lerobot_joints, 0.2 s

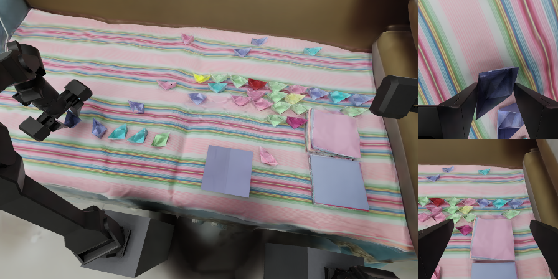R joints 0 69 73 -44 -1 0, 349 -277 289, 77 2 -64, 1 -100 -2, 86. L joints 35 106 75 -50 -6 -31, 294 511 60, 7 18 -98, 92 -39 0, 40. Camera 52 45 600, 42 7 -91, 17 -99 0
{"right_j1.pos": -0.3, "right_j2.pos": 69.2, "right_j3.pos": 73.4, "right_j4.pos": -44.0, "right_j5.pos": -1.1, "right_j6.pos": 0.5, "right_grip.pos": 100, "left_j1.pos": 35.2, "left_j2.pos": 106.4, "left_j3.pos": 75.5, "left_j4.pos": -49.5, "left_j5.pos": -6.2, "left_j6.pos": -31.4, "left_grip.pos": 46}

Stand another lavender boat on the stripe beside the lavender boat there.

{"right_j1.pos": -0.3, "right_j2.pos": 69.2, "right_j3.pos": 73.4, "right_j4.pos": -44.0, "right_j5.pos": -1.1, "right_j6.pos": 0.5, "right_grip.pos": 100, "left_j1.pos": 35.0, "left_j2.pos": 107.6, "left_j3.pos": 73.2, "left_j4.pos": -46.1, "left_j5.pos": -6.3, "left_j6.pos": -31.8, "left_grip.pos": 47}
